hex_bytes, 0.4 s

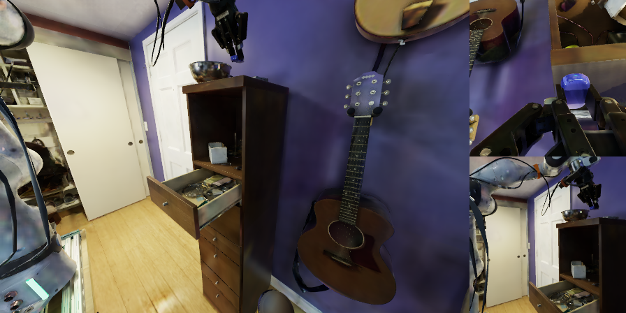R 7 -167 549, 32 88 34, -70 -2 72, 26. Camera 489, 0 30 96, 100 0 0

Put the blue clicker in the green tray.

A3A84D87C8C88199A3FF9
